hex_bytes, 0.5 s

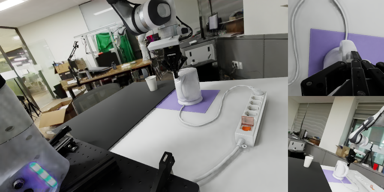R 105 191 671, -3 100 -1, -83 -2 56, 0. Camera 382, -10 34 93, 96 28 0

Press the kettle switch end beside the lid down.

7B07F98237F88127FAFFF
